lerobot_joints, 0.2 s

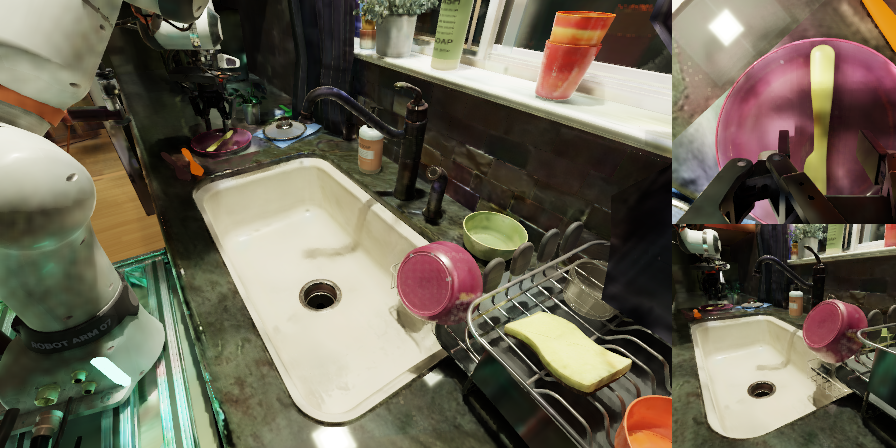R joints 35 44 36 -85 -26 114 24, 313 604 65, -8 -9 -99, -78 63 0, 54. Camera 180 -415 452, 37 69 -62, 88 -48 0
{"j1.pos": 34.7, "j2.pos": 44.5, "j3.pos": 36.1, "j4.pos": -84.9, "j5.pos": -25.7, "j6.pos": 114.0, "j7.pos": 24.1, "grip.pos": 61}

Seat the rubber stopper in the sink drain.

{"j1.pos": 22.7, "j2.pos": 27.5, "j3.pos": 39.8, "j4.pos": -109.1, "j5.pos": -22.5, "j6.pos": 125.5, "j7.pos": 22.5, "grip.pos": 60}
